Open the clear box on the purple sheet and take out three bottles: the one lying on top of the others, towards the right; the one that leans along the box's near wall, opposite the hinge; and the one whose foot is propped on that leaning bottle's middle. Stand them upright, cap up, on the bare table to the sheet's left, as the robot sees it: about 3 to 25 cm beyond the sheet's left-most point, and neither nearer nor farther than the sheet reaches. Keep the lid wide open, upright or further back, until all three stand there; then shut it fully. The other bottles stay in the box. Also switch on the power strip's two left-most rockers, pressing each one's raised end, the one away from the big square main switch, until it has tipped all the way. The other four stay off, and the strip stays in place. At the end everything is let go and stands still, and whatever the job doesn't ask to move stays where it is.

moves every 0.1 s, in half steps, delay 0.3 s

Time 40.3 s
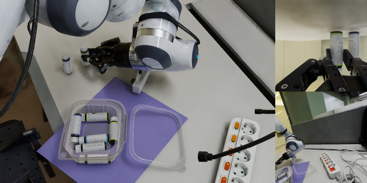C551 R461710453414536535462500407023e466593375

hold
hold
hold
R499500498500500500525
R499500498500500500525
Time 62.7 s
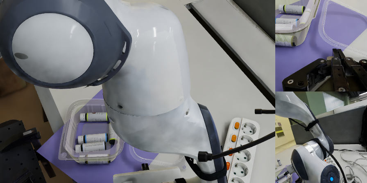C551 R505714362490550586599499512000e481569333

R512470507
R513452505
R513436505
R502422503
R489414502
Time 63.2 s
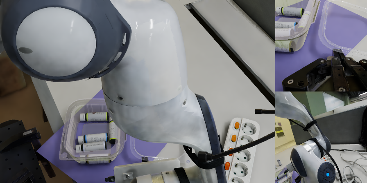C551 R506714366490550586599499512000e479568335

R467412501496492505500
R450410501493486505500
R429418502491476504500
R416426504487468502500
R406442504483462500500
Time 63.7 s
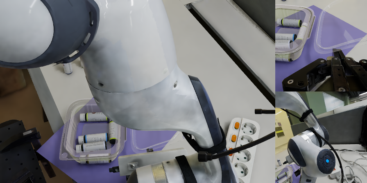C551 R507703365490550586599498513000e472559332

R400454503482458498500
R396466503477456494500
R393476503473456492500
R387484509467454484500
R384490514461452478500
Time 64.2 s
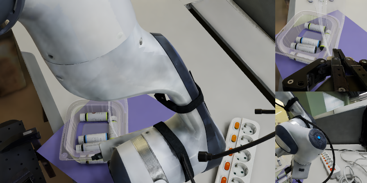C551 R493693365472558577594499535000e458548329

R387494519461454475500
R395494521464458476500
R420506521476472483500
R442520518485482489500
R466528511492492496500
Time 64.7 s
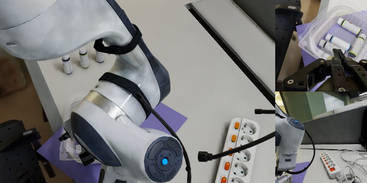C551 R474694367460576551579500562000e442541326

R483534507
R495536503
R498540501
R501542502
R505542507
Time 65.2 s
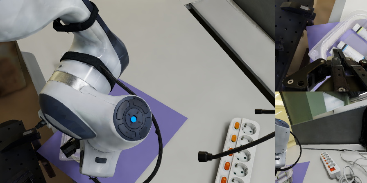C551 R465697370461582541573500569000e436540326

R504534509
R504524509
R504516509
R505510511
R505486511
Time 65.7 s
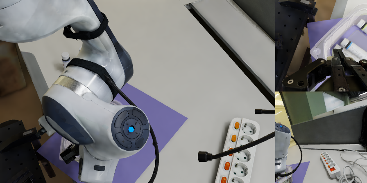C551 R464702369461582541573500568000e440542331

R507462510
R519436504495498496540
R532412500494500495540
R557386495489502488540
R571370488489504483540
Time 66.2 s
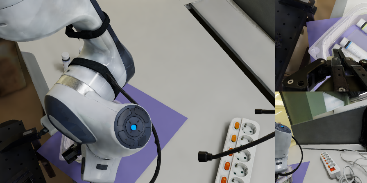C551 R465701369461583540572501570001e440541330

R569376484490504485540
R559388484491506487540
R531426486494504495540
R510458486494504499536
R497482488495502503526
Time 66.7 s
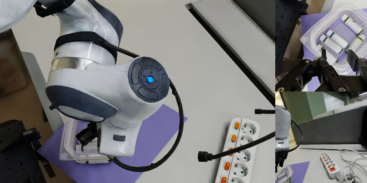C551 R477684369468589533571499571043e428537316

R489494488495500506518
R489498488495500506509
R489498488495500506500
R493496490
R497496495
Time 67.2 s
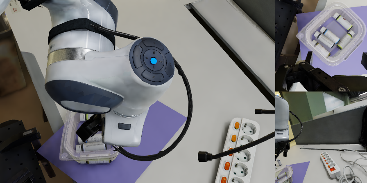C551 R481677369472590533572497569083e422537309

R500494500
R501494502
R502496503
R502496503
hold
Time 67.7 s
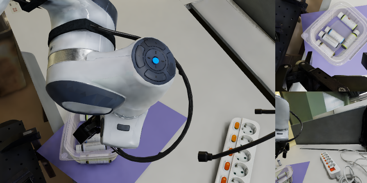C551 R480677367469590531572501569083e421537309

hold
hold
hold
hold
hold
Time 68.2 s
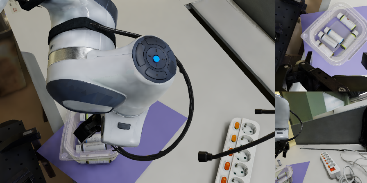C551 R480677367469590531572500569083e421537309

hold
hold
hold
hold
hold
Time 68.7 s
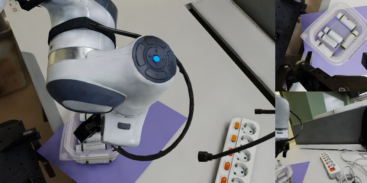C551 R480677367469590531572500569083e421537309

hold
hold
hold
hold
hold
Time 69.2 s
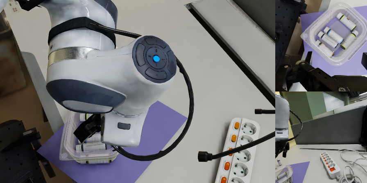C551 R480677367469590531572500569083e421537309

done
